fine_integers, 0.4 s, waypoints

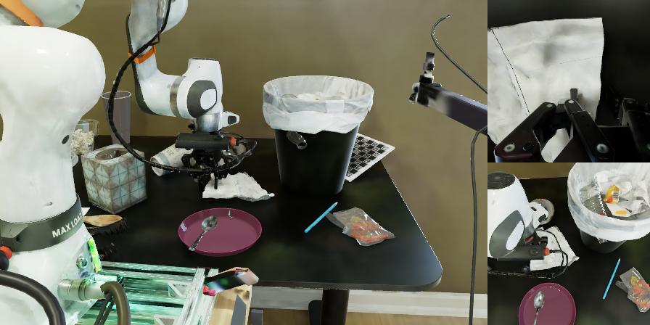R 542 -138 15, -1 -1 -100, -3 100 -1, 38. Camera -532 -370 562, 91 11 -40, 13 -99 0
54194,-13810,1481,418,-31297,91,3844

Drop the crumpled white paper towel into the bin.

54126,-13784,1393,408,-31298,97,0
